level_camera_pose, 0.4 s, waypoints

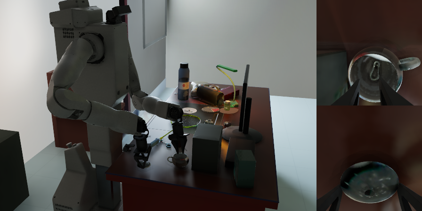R -74 872 1498, 11 99 -3, 24 0 97, 73. L 119 826 1536, 11 92 -37, -93 23 30, 25. Camera 905, 0 34 94, 100 0 0
R482718624511599497524500597073 L530706634511592463407523530025

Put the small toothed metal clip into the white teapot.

R482718624511599497524500597069 L521692654507593463413524542026
